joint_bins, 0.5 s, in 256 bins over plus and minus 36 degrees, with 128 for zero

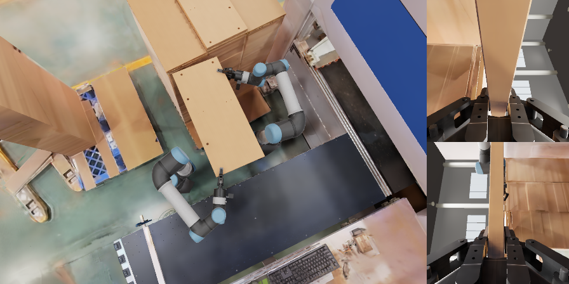R joints -292 -92 90 2 -46 -90, 108 -101 502, -88 48 -1, 1 0 -100, 18. L joints -249 -99 97 3 31 90, -496 170 494, -63 -78 -1, -2 0 100, 17. Camera 196 -194 1941, -18 8 -98, 42 91 0

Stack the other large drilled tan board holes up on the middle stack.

132 119 130 136 137 128 0 120 133 117 134 124 128 0
